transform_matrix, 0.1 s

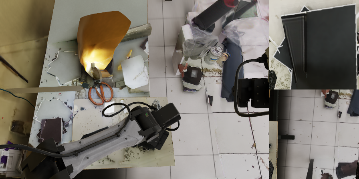R 271 -348 305, 46 3 -89, 1 -100 -2, 94. L 228 -80 50, 15 -7 -99, -57 -82 -3, 94. Camera 74 -30 799, 40 -2 -92, -4 -100 0
right matrix: 0.890 0.007 0.455 0.271 -0.005 -1.000 0.026 -0.348 0.455 -0.025 -0.890 0.305; gripper: 0.094
left matrix: 0.809 -0.567 0.154 0.228 -0.564 -0.823 -0.067 -0.080 0.165 -0.033 -0.986 0.050; gripper: 0.094

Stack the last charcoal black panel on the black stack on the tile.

right matrix: 0.890 0.008 0.456 0.271 -0.005 -1.000 0.026 -0.348 0.456 -0.025 -0.890 0.305
left matrix: 0.658 -0.742 0.129 0.225 -0.734 -0.670 -0.110 -0.040 0.168 -0.022 -0.986 0.083
